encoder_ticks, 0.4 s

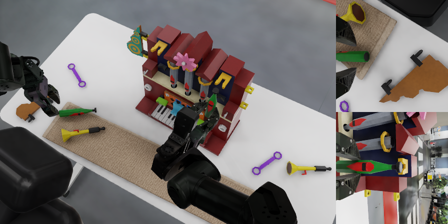R joints -90 -50 123 -125 -84 -27 -77, 542 -155 249, 95 -6 -31, -7 -100 -3, 24. L joints -70 79 -86 -116 -128 -56 24, 376 340 62, 15 -21 -97, 79 61 -1, 42. Camera 5 -327 1204, 42 25 -87, 51 -86 0
1027,1481,3452,627,1096,1738,1175,24,1255,2943,1070,728,597,1415,2316,42

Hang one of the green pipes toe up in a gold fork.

1014,1473,3463,632,1114,1755,1190,12,1255,2943,1070,728,597,1415,2316,42
